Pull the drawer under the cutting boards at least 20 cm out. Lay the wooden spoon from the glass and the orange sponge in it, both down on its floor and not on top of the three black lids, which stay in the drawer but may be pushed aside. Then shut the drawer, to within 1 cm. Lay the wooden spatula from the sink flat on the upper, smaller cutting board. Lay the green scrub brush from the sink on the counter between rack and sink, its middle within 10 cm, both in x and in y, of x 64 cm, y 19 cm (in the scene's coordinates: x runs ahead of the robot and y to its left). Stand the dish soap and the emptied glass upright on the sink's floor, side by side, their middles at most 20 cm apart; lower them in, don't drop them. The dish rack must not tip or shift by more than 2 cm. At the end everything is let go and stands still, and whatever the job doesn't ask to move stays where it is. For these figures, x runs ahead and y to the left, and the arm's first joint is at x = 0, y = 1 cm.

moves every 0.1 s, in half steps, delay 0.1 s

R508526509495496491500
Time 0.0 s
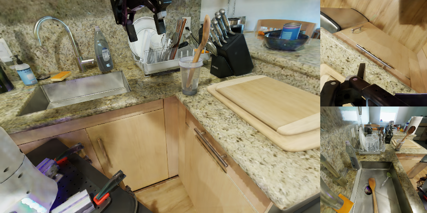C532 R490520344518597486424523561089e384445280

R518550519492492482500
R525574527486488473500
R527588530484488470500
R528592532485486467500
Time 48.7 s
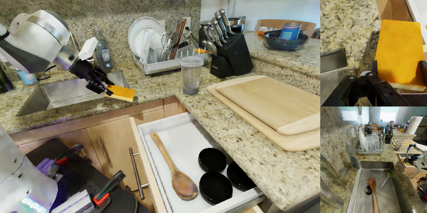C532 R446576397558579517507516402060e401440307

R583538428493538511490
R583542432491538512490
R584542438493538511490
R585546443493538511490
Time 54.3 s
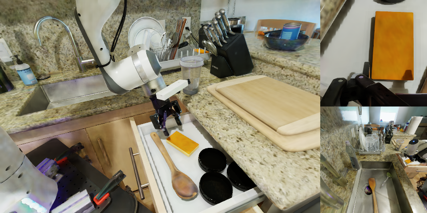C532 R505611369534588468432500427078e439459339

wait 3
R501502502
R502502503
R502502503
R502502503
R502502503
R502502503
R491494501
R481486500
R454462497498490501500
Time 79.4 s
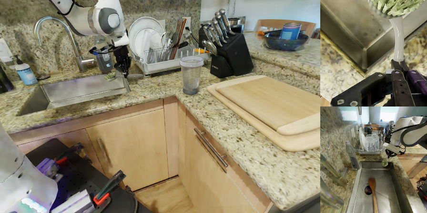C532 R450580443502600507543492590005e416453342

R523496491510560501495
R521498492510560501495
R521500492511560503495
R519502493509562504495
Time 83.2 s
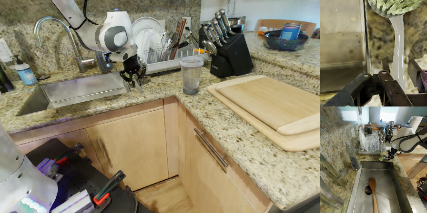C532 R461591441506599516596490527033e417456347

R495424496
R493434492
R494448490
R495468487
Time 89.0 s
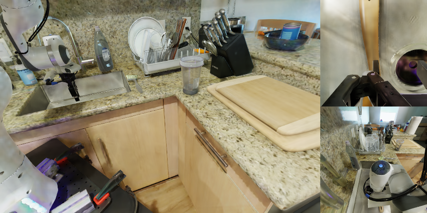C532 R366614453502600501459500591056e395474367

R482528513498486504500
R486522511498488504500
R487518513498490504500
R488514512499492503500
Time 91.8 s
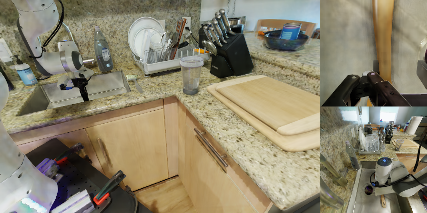C532 R384622447500600498455502589056e403475368

R516556488
R505550497
R504544502
R504532507
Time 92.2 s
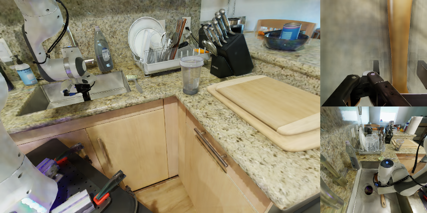C532 R385627444499600497456502590056e404476369

R504522511506500499500
R504514514505498497500
R504510514505498497500
R504510514505498497500
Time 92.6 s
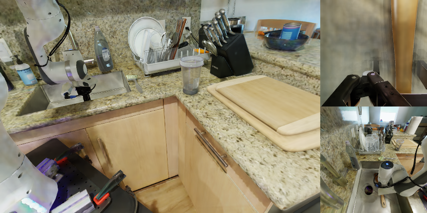C532 R385630443499600497456502590056e404478370

R504510514505500497500
R504510514505500497500
R503510512
R501508509503500498460
R500504504502500499460
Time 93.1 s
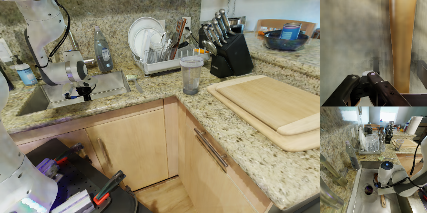C532 R386631445500600499456501590055e403479371

R501502502502500499460
R501498502502502499460
R502488499500502500465
R502478496500502500474
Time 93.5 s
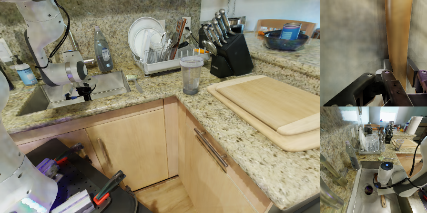C532 R385631446500600500455500589026e402479371

R500442496500502500475
R500408496500502500475
R500372493
R500350481
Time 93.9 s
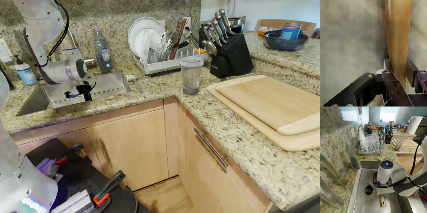C532 R386625449501600502455498589025e402476369

R499378470494502501490
R498416462492502502490
R501456458493500504490
R500480461493500504490
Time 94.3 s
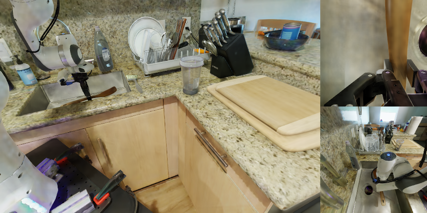C532 R386611450502600503456499590025e402469363

R499488463493500504490
R499486470494500506490
R499482475
R501482483
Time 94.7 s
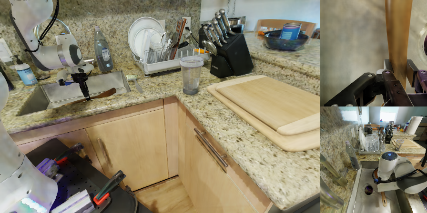C532 R385612446500600500456500590025e403467362

R501486490
R500492496
hold
R498504501
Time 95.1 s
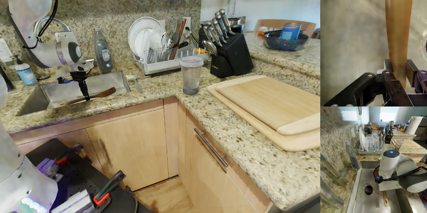C532 R386609445500600500456500590025e404465360

R499506503
R500504504
R500504504
R500504504
R500504504
R500504504
R500504504
R500504504
R500490504502498499490
R503474505502496499490
R513436499502490499490
R525400495500486500490
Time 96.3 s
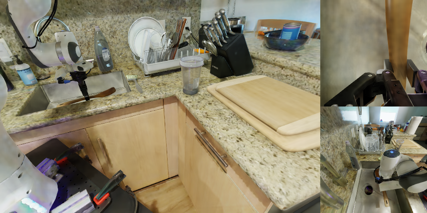C532 R386609445500600500455500589025e404464359

R544366481499480498490
R562346468499478498490
R575344451501476497490
R583350439501476497490
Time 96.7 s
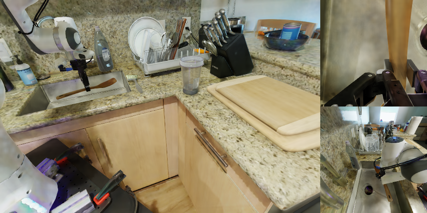C532 R393590445500600500445500584025e406456349

R586358430499476498490
R589366426499476498490
R591370425502474499490
R593374426502474499490
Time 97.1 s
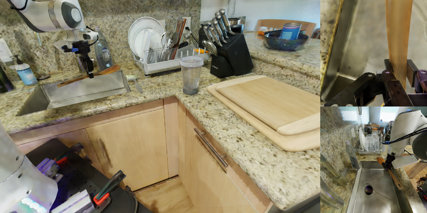C532 R407570438499600499436500576025e406447334

R597378424501476497490
R599382425501476497490
R603386423501476497490
R606390423502476499490
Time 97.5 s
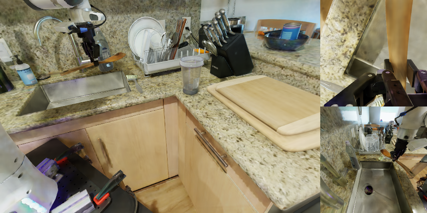C532 R419555431499600499427500569025e405443322

R599400427502478499490
R592410431502480499490
R582424438502482499490
R575434446502484499490
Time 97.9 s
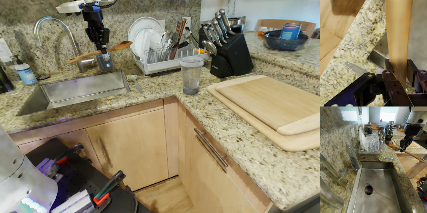C532 R436539420499600499419500559025e403441310

R573440450501484497490
R575442453501486497490
R579442453501486497490
R585442454501486497490
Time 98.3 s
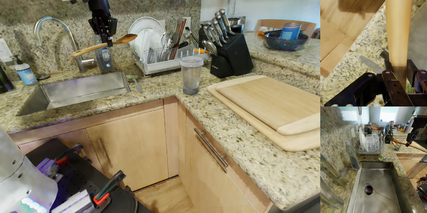C532 R444532414499600500415499553025e402440305

R589446454501486497490
R592450455500486496490
R594454454500484496490
R596458454499484494490
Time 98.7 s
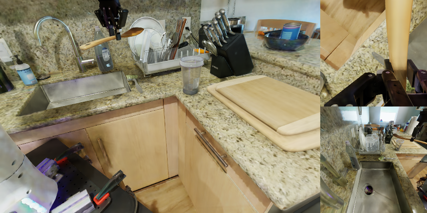C532 R457525407497600501411497545025e402440302

R601462454498484492490
R602466453496486493490
R605472454496486493490
R609478456496486493490
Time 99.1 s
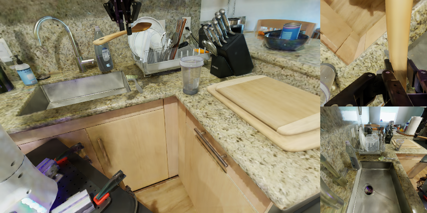C532 R469521401497600502408496538025e404440301

R613484459496486493490
R615492462493486492490
R617498466493486492490
R618502467493486492490
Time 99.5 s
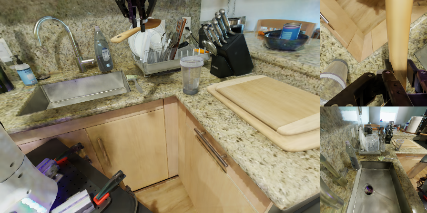C532 R481520395497600503405496532025e406440302

R619506469493484492490
R622510470493484492490
R621512472493486492490
R623516476493486492490
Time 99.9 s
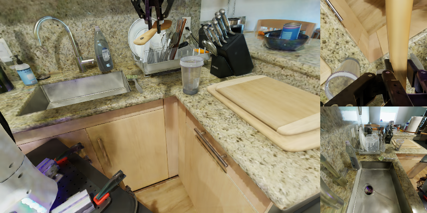C532 R496521389497600503403497523025e411441307

R625518479493486492490
R624522482496486493490
R625526487496486493490
R624528489499486494490
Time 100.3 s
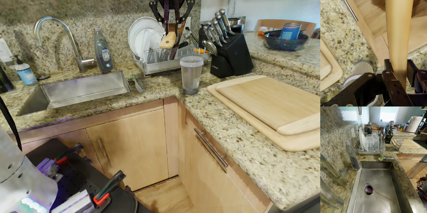C532 R510525385498600501401498515025e417442312

R623530492499486494490
R621532493500486496490
R621534493500486496490
R621534493500486496490
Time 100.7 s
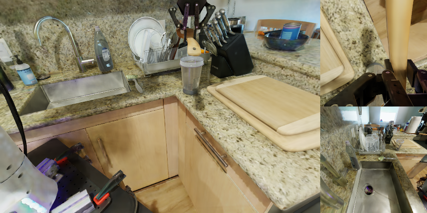C532 R523530382497600500400497507025e424445319

R622538495499486494490
R622540495499486494490
R622540495499486494490
R622542497499486494490
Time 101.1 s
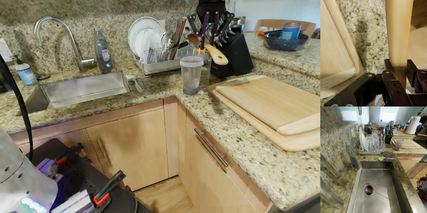C532 R536535380497600500400497499025e433450325

R623544496499486494490
R621546496499486494490
R619550497499486494490
R619552497499486494490
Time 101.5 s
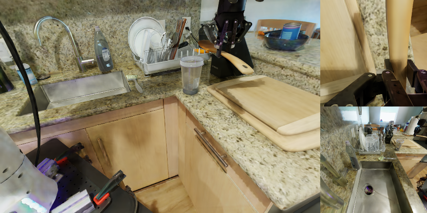C532 R550542378497600500400497492025e443457330

R613550498499488494490
R611552499500486496490
R609554500500486496490
R597550503500488496490
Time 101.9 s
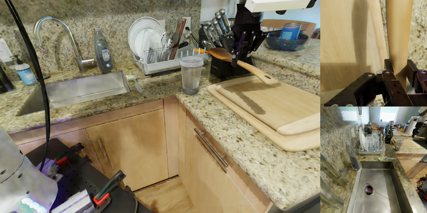C532 R563550376499600500401499484025e452466333

R593554500499488498490
R592558501499488498490
R578546502499490498490
R577554501501490497490
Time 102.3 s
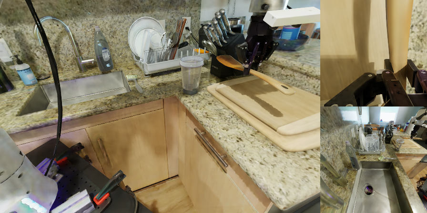C532 R573558375499600500402499478025e461476334

R577562501501488497490
R564548502501490497490
R559560502499490498490
R556570504499488498490
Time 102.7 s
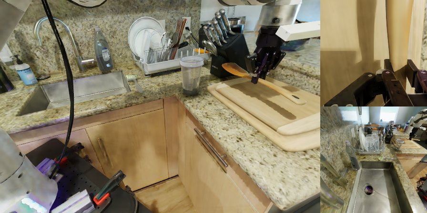C532 R580566375499600500404499473025e468486335

R547562505501490497490
R540562504501492497490
R532558502
R525550504
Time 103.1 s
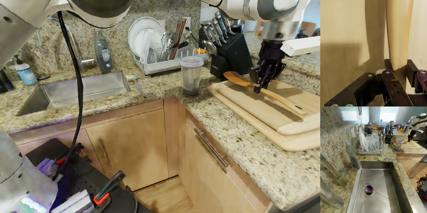C532 R583576375498600500405498468025e472495335

R523544503
R522538506501500495490
R522534506501500495490
R522524506501500495490
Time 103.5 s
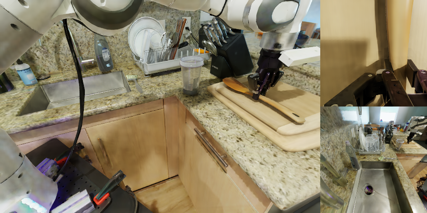C532 R583582375497600499406497467025e473499335

R523514503502500492490
R524508502502502492490
R522504501503502493490
R517504501501502495523
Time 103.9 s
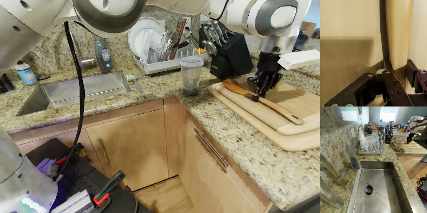C532 R584583375497600500406497467025e474500335

R517504501501502495523
R514500501500502496523
R512496500501502497516
R507484500499500498507
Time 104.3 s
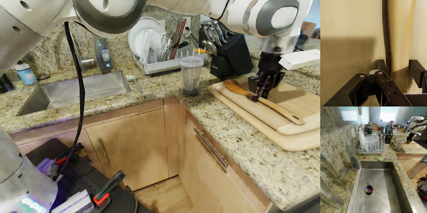C532 R586583375499600501406499467048e474500334

R506472499
R502456499
R498442497
R492452495
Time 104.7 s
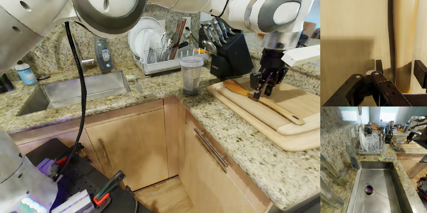C532 R587578376501600502406502467048e474500334

R491464493
R488478491
R488488491496502505500
R488492491496502505500
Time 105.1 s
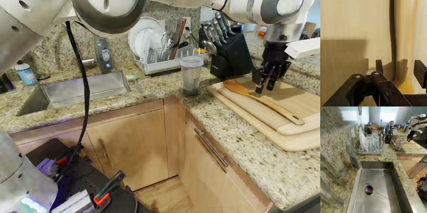C532 R588575376501600502406502467048e474500334

R488492491495502503500
R491492493
R492494495
R493496497
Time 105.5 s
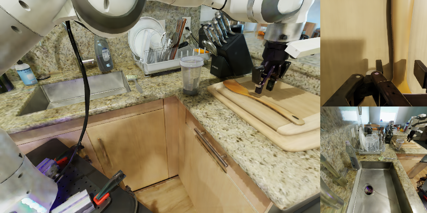C532 R587574375500600501406500466048e474499334

R495496499
R496498498
R496500498
R496502500
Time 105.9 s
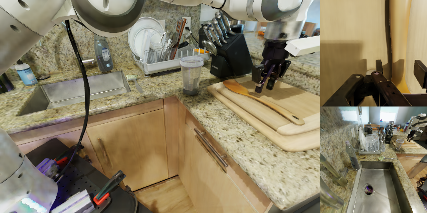C532 R587574375500600500405500467048e474499334

R496504500
R496504500
hold
hold
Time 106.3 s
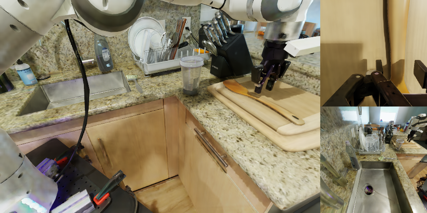C532 R586574375499600500405499468048e474498334

hold
R504498500
R504500500
R506500499
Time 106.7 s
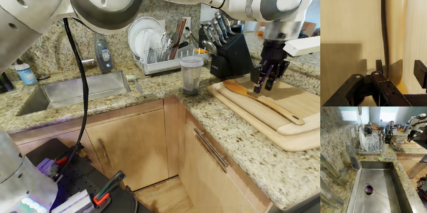C532 R586574375499600500405499468048e473498334

R504502500
R504502500
hold
hold
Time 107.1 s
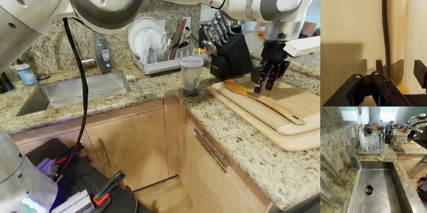C532 R586574375500600500405500468048e473497334

hold
R483480515501512502500
R465460530500526504500
R441440546500540504500
R421424554500548507500
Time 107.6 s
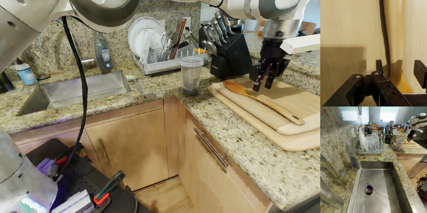C532 R584571379500600501403501477048e471494335

R406416553501552509500
R398414547500554512500
R393416540501554513495
R394416537503556512495
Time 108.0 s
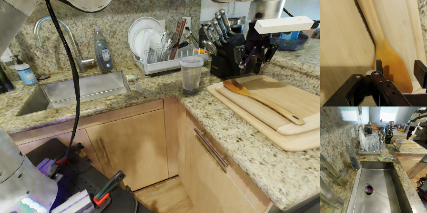C532 R573558388499600500400499503047e464484338

R396418536503556512494
R395418539504556514500
R401426540505552513500
R406434542505550513500
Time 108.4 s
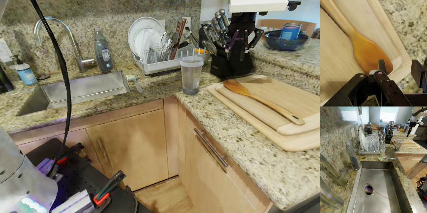C532 R560546395497600501405496530041e456473339

R408454545504538511500
R412470548503528510500
R416484547502520508500
R437490535504514507500
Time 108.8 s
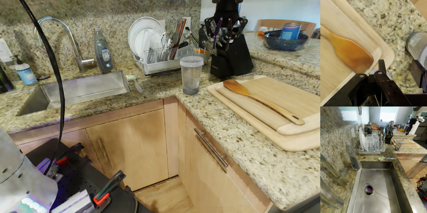C532 R548540402494600503411494545041e450467339

R453506526503508505500
R469518518504506502500
R479524515504504502500
R481524516
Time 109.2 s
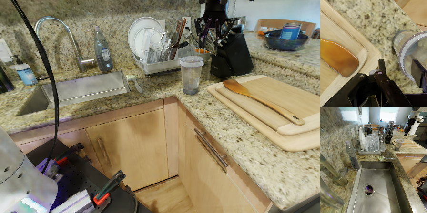C532 R542542405493600502412493547041e446465340

R483518515
R486512515
R486508515
R489506516
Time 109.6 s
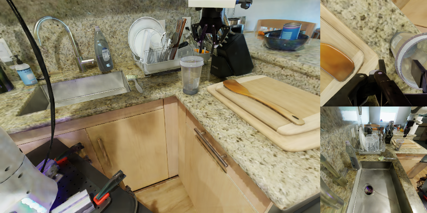C532 R540546407493600502412493547041e445464340

R489506516
R490504515
R494500513
R495498512
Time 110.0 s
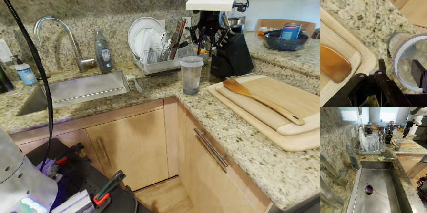C532 R539548407493600502412493547041e444464341

R499494510
R499494510
R499492510
R499494510
R499494510
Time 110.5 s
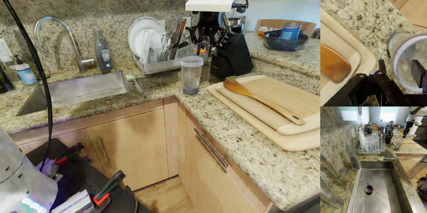C532 R538547408493600502412492547041e444464341

R500496507
R500498504
hold
hold
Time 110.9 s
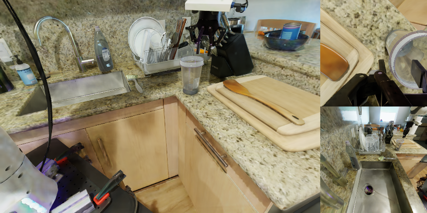C532 R538547409492600504413491548041e444464341

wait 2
R507528508
R510556517
R508574518
R506584518
R504572514
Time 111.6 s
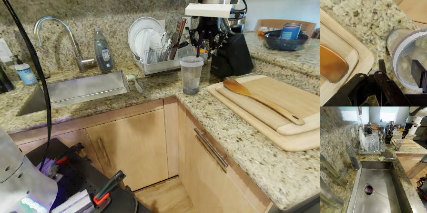C532 R539552410492600505413491548041e445465341

R502556511
R501534509
R501520509
R500514507
